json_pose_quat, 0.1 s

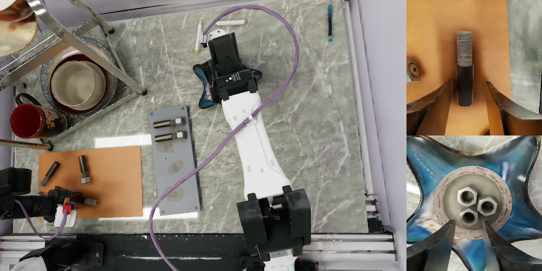R 524 -157 53, 47 21 -86, 44 -90 2, 40. L 154 305 21, -8 -50 -86, -100 7 5, 45. Camera 304 -194 707, 10 15 -98, 3 -99 -14
{"right": {"position": [0.524, -0.157, 0.053], "rotation": [0.050, -0.938, -0.221, -0.261], "gripper": 0.040}, "left": {"position": [0.154, 0.305, 0.021], "rotation": [0.211, 0.662, -0.701, 0.161], "gripper": 0.045}}

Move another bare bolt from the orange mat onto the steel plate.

{"right": {"position": [0.518, -0.158, 0.027], "rotation": [0.051, -0.946, -0.221, -0.230], "gripper": 0.039}, "left": {"position": [0.158, 0.306, 0.020], "rotation": [0.202, 0.661, -0.704, 0.163], "gripper": 0.000}}
